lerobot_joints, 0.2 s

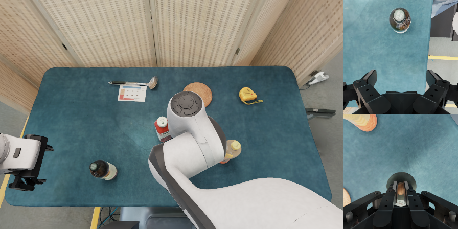R joints 8 -5 20 -144 1 139 114, 405 -34 171, 1 -1 -100, -75 66 -2, 11. L joints 15 -42 9 -158 6 116 63, 293 385 277, 0 0 -100, -100 -3 0, 85. Camera 225 -6 852, 39 2 -92, 2 -100 -1
{"right_j1.pos": 8.3, "right_j2.pos": -4.9, "right_j3.pos": 19.9, "right_j4.pos": -143.6, "right_j5.pos": 1.1, "right_j6.pos": 139.0, "right_j7.pos": 113.9, "right_grip.pos": 12, "left_j1.pos": 15.2, "left_j2.pos": -41.6, "left_j3.pos": 8.8, "left_j4.pos": -157.6, "left_j5.pos": 6.4, "left_j6.pos": 116.3, "left_j7.pos": 62.5, "left_grip.pos": 100}

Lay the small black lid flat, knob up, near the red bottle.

{"right_j1.pos": 11.1, "right_j2.pos": 1.2, "right_j3.pos": 23.5, "right_j4.pos": -146.7, "right_j5.pos": -1.0, "right_j6.pos": 147.5, "right_j7.pos": 122.5, "right_grip.pos": 0, "left_j1.pos": 15.2, "left_j2.pos": -41.6, "left_j3.pos": 8.8, "left_j4.pos": -157.6, "left_j5.pos": 6.4, "left_j6.pos": 116.3, "left_j7.pos": 62.5, "left_grip.pos": 100}
